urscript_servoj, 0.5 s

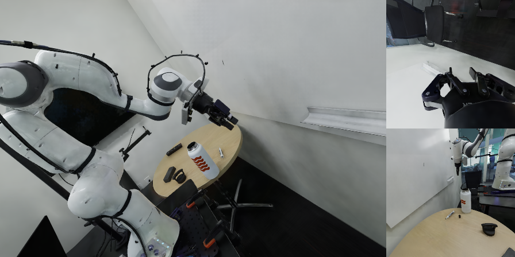R joints -15 -10 27 -147 -45 135 33, 466 -8 333, 22 -54 -81, -14 81 -57, 56. Camera 251 -608 654, 13 92 -36, 78 -32 -54
servoj([-0.2583, -0.1693, 0.4711, -2.5580, -0.7940, 2.3539, 0.5760])
rq_move(91)

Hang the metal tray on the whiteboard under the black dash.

servoj([-0.3308, 0.0357, 0.4742, -2.4816, -1.2977, 2.3215, 0.7563])
rq_move(151)
